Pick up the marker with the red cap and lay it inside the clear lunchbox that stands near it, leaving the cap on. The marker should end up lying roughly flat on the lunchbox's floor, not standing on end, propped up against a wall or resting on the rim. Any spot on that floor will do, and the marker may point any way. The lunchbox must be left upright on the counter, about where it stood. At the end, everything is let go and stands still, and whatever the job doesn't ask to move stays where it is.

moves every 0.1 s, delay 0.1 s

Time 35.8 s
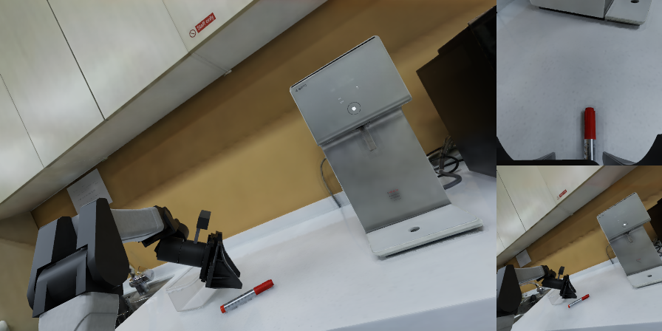C498 R468556402577563508504508400055

R511522496495502496500
R510523495495502496500
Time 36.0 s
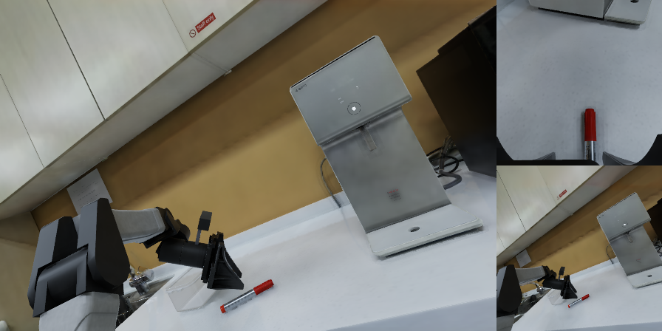C498 R469557402578563508503509400055

R509523494494502496500
R508523492493501497500
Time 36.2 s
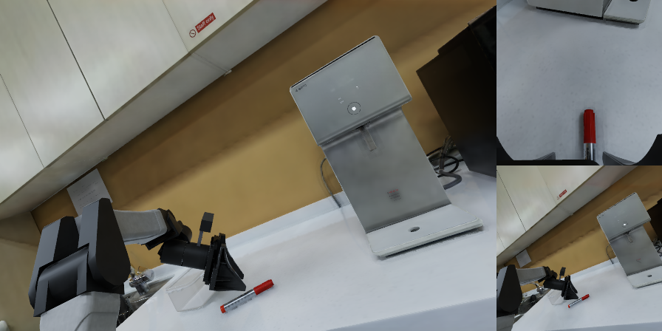C498 R470558401578562507503508400055

R508523491493502497500
R508522492493501497500
